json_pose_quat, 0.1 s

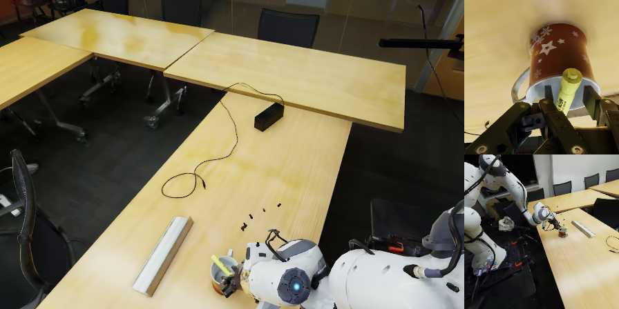R 612 83 106, 50 -28 -82, 49 87 0, 39. Camera 488 425 976, 21 -68 -70, -96 -28 -2
{"arm": {"position": [0.612, 0.083, 0.106], "rotation": [0.292, 0.240, 0.922, -0.077], "gripper": 0.039}}

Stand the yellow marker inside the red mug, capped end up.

{"arm": {"position": [0.617, 0.080, 0.106], "rotation": [0.316, 0.243, 0.913, -0.082]}}
